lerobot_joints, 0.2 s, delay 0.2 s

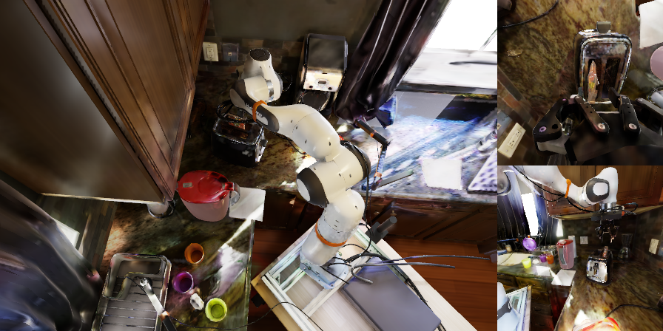R joints 4 3 -16 -103 9 115 -43, 614 -95 281, 15 8 -99, -47 88 1, 55. Camera -40 417 1392, 35 -29 -89, -63 -77 0
{"j1.pos": 4.4, "j2.pos": 3.1, "j3.pos": -16.3, "j4.pos": -103.4, "j5.pos": 9.0, "j6.pos": 115.4, "j7.pos": -42.9, "grip.pos": 62}

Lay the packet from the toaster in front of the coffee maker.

{"j1.pos": 4.8, "j2.pos": 8.6, "j3.pos": -14.9, "j4.pos": -104.9, "j5.pos": 10.7, "j6.pos": 122.6, "j7.pos": -43.6, "grip.pos": 62}
